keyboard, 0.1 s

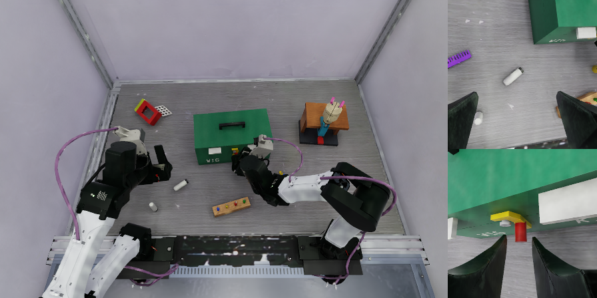R 28 866 459, -28 37 89, 87 50 6, 28. L -226 738 362, 17 63 76, 97 -24 -1, 87. Camera 955, -2 87 50, 100 2 0

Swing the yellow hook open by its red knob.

R> x1
